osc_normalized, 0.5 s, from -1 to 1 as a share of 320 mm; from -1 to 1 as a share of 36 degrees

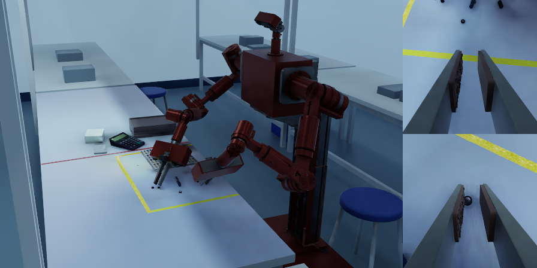R 542 57 25, 55 45 -71, 62 -78 -2, 15. L 431 296 117, 10 -70 -71, -99 -14 0, 15. Camera 944 1676 839, -32 -88 -34, -94 34 0

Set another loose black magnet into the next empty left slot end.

[-0.004, 0.016, -0.007, 0.000, 0.000, 0.000, 0.69, 0.000, 0.000, 0.000, 0.000, 0.000, 0.000, 0.68]
